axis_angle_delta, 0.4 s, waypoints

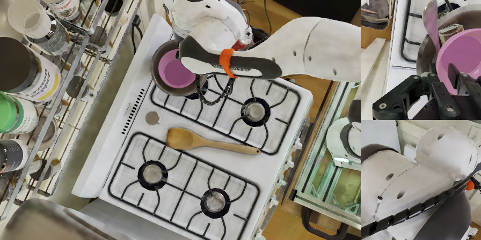R 608 -30 139, 0 18 -98, -18 97 18, 23. Camera 510 235 1360, 2 -5 -100, -92 -40 1

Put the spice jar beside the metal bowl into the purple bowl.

position: -0.2 5.4 4.0; rotation: -0.02 1.00 -0.03 1.0; gripper: 5.7
